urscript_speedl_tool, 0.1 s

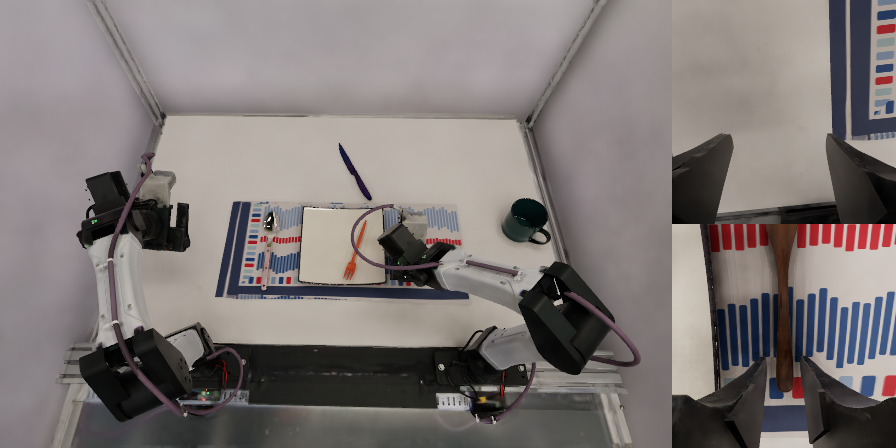R 162 918 394, 3 83 56, 100 -2 -3, 26. L -368 788 411, 8 84 53, 99 -1 -13, 70. Camera 942, 0 87 49, 100 0 0

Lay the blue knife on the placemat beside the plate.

speedl(in_tool([0.002, 0.002, -0.007, -0.03, 0.06, -0.04]), a=5) # right
rq_move(176) # right
speedl(in_tool([0.000, 0.000, 0.000, 0.00, 0.00, 0.00]), a=5) # left
rq_move(46) # left
